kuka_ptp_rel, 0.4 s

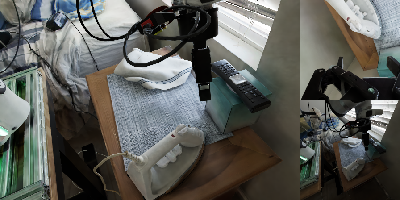R joints -19 18 -2 -132 -45 144 51, 466 -240 207, -11 -40 -91, 52 76 -40, 87. Camera 268 -477 524, 20 65 -74, 90 -42 -13

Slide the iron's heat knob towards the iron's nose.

PTP_REL {A1 0.40, A2 -3.42, A3 -2.83, A4 -6.53, A5 -16.63, A6 3.65, A7 -1.33}
GRIP(87.2)
